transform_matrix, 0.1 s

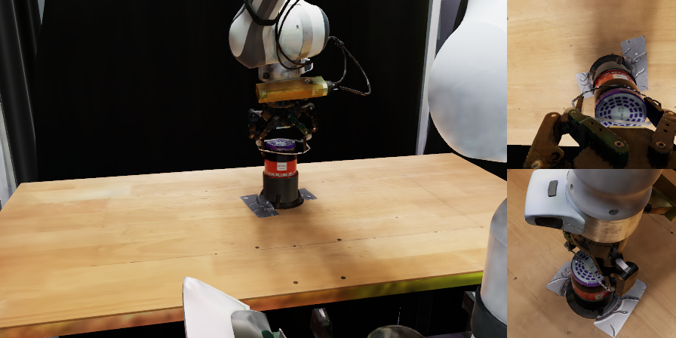R 669 102 112, 6 -8 -99, 2 100 -8, 83. Camera -320 298 435, 93 -12 -34, -13 -99 -1
matrix: -0.998 0.025 0.056 0.669 0.020 0.996 -0.085 0.102 -0.058 -0.084 -0.995 0.112; gripper: 0.083

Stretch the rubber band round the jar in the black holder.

matrix: -0.997 0.007 -0.077 0.693 0.011 0.999 -0.045 0.106 0.077 -0.046 -0.996 0.106
